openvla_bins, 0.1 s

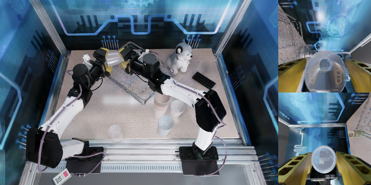R -91 -174 824, -80 -51 32, 1 52 86, 60. L -148 -169 821, 50 -75 44, -1 -51 -86, 91. Camera 961, -1 -51 -86

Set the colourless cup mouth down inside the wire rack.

128 128 129 128 128 128 128 128 129 129 126 128 128 254
